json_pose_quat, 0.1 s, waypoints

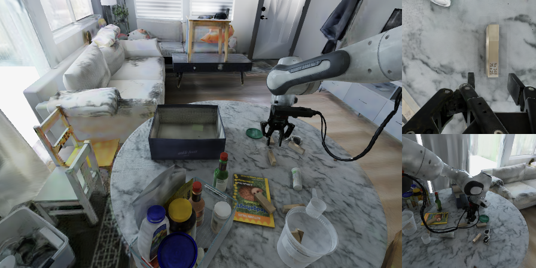R 625 -237 59, -23 21 -95, 70 72 -2, 45. Camera 371 443 586, 57 -55 -61, -66 -75 5
{"arm": {"position": [0.625, -0.237, 0.059], "rotation": [0.150, -0.373, -0.914, -0.052], "gripper": 0.045}}

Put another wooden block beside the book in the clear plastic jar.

{"arm": {"position": [0.627, -0.230, 0.059], "rotation": [0.161, -0.360, -0.917, -0.065], "gripper": 0.046}}
